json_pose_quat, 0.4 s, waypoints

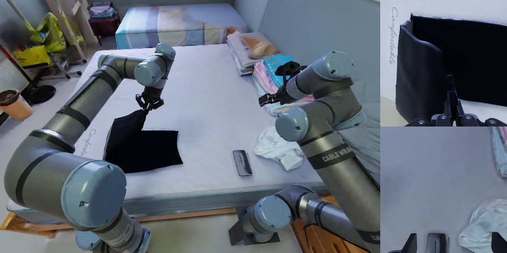R 375 -405 427, 50 1 -86, 1 -100 -1, 87. L 461 153 352, -5 42 -91, 10 -90 -42, 9. Camera -130 -20 914, 64 -4 -76, -8 -100 -2
{"right": {"position": [0.375, -0.405, 0.427], "rotation": [0.003, -0.965, -0.002, -0.262], "gripper": 0.087}, "left": {"position": [0.461, 0.153, 0.352], "rotation": [0.217, -0.975, -0.054, 0.012], "gripper": 0.009}}

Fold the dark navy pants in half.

{"left": {"position": [0.494, 0.093, 0.248], "rotation": [0.260, -0.964, -0.057, 0.024], "gripper": 0.000}}
